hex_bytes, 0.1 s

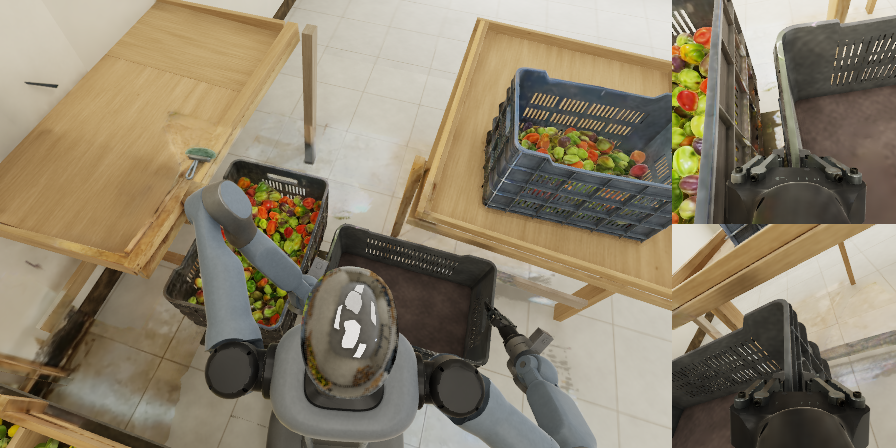R 531 1234 403, -8 56 82, 83 49 -26, 21. L -32 1248 518, 13 84 53, 91 11 -41, 17. Camera 1999, 1 87 50, 100 -1 0

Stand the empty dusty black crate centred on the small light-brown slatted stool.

7FB809802800800800FFF7FB7FA7FD800800800FE7
